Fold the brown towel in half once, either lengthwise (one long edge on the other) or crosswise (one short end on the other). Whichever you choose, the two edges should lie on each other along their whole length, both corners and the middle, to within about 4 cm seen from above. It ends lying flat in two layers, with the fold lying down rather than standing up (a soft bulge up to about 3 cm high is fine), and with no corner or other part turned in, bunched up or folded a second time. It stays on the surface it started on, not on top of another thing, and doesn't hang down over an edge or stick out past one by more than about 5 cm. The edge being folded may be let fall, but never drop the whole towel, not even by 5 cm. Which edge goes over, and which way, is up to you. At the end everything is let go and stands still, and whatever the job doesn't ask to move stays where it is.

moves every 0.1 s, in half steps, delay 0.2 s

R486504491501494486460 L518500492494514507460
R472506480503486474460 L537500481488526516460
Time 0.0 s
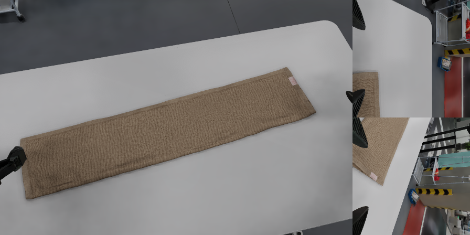C562 R603652364427537557563504578096e612608252 L391667321480567572597502525096e446621205

R461510473505482468460 L549502473483532521460
R460516469503484468463 L555504473484532519465
R458516469503484468479 L557500473484532519481
R456516466503482468489 L558502469483534521490
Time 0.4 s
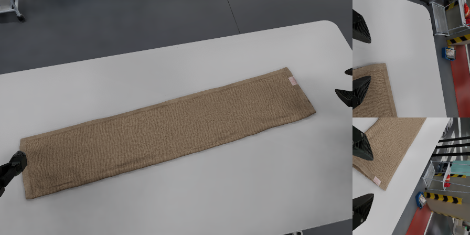C562 R598653361430549552556492583056e611611248 L398667318485570570599514508055e442620200

R456516466502482470500 L560500470483534521500
R456518466502484470500 L558502467484534519500
R454520466503484468500 L560500470484534519500
R454520468503482468500 L558502469483532521500
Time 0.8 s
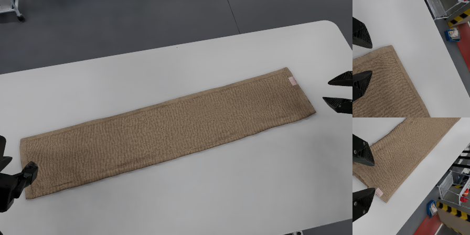C562 R590656355437563546543479588041e609615241 L409666312490576564595527483042e434617194

R456520468504482470500 L559502472484534519500
R460520469504482470500 L557502471484534519500
R461520469503484468500 L550500474486532519500
R463520474503484468500 L552500478486534519500
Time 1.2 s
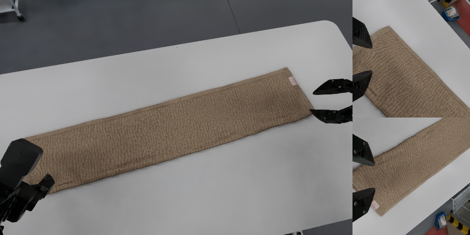C562 R582659349447575541526469591041e609618237 L419666306493582557584536459041e425611191

R462520476503482468500 L545504479486534519500
R468522477503482468500 L543504482486534519500
R470520479503482468500 L538506484484532519500
R475520482502484472500 L531504488486530518500
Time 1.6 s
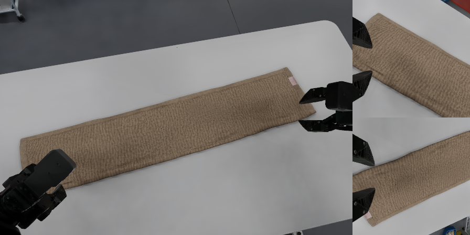C562 R575663344462584537508463592041e608619234 L428667301494587550567541438041e418604193

R482512490502488482500 L520502494491520512500
R489510496501490484500 L515506497492518511500
R492510498502490480500 L515508499492520511500
R488512498502490480500 L509508498491520512500
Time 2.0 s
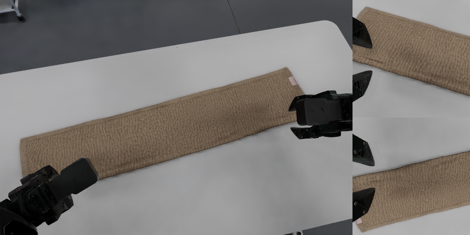C562 R571667341473590536492461592041e608618235 L433668299493590543551541424041e414599198

R490508498502492488500 L505506497494512509500
R494508499502492488500 L504508501494514509500
R500510502502490482500 L502510502492518511500
R495514503502490480500 L500512502489520512500
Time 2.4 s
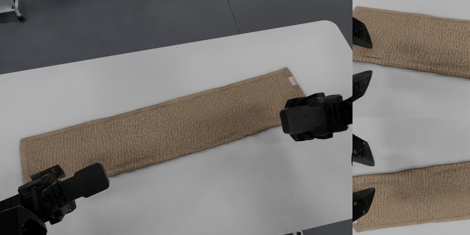C562 R570669341482592536483461591041e608618236 L436669299491591540538540417041e412597201

R495508503501494486500 L498508502494512509500
R496504499 L498504502499504504500
R500500500
hold
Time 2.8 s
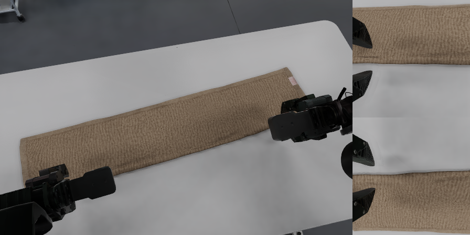C562 R569671341490593536474463589041e607618238 L436671299489593536527538411041e412595204

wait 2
R500504500 L501506496
R500510502 L501512494
R500512502 L502516492498502500500
R498508502 L504512493
